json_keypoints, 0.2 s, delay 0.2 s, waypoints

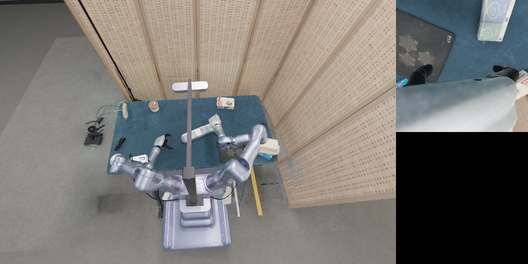R 434 -189 205, 10 -24 -96, 92 39 0, 93, tips -1 75 137, -8 154 143, -18 87 88, -34 86 78, -51 86 70. L 377 176 69, 10 -78 -62, 99 13 0, 99, tips -8 73 136, 0 158 140, 15 85 91, 30 85 78, 46 87 67. Camera -184 -21 1300, 46 -2 -89, -5 -100 0
{"right": {"points": [422.1, -160.1, 320.4, 382.1, -211.3, 204.7, 486.5, -167.5, 204.6], "thumb": [-0.5, 75.2, 136.7], "index": [-8.1, 154.2, 143.2], "middle": [-17.6, 87.3, 87.8], "ring": [-33.5, 86.1, 77.9], "little": [-50.5, 85.7, 70.2]}, "left": {"points": [365.2, 269.5, 143.1, 436.3, 183.6, 69.0, 318.3, 168.4, 68.9], "thumb": [-7.9, 73.1, 135.9], "index": [-0.1, 157.7, 140.1], "middle": [15.1, 84.5, 91.1], "ring": [29.6, 85.5, 77.6], "little": [46.1, 87.3, 67.1]}}

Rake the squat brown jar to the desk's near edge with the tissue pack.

{"right": {"points": [421.6, -157.9, 319.2, 379.2, -210.1, 203.4, 488.7, -164.0, 203.4], "thumb": [-0.5, 75.8, 136.4], "index": [-8.2, 153.6, 143.4]}, "left": {"points": [384.0, 225.6, 128.0, 455.1, 139.7, 53.8, 337.1, 124.5, 53.6]}}
